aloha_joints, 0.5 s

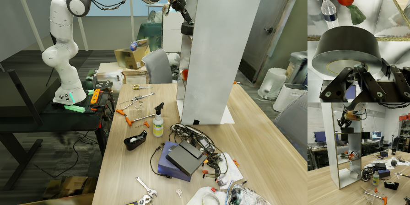R joints -11 20 24 -78 -16 133 14, 794 110 650, 60 2 -80, -3 100 0, 33. Camera 579 -1000 872, -1 80 -59, 100 1 0
[-0.185, 0.349, 0.423, -1.369, -0.279, 2.327, 0.250, 0.41]

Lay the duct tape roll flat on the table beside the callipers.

[-0.222, 0.210, 0.435, -1.512, -0.214, 2.343, 0.230, 0.00]
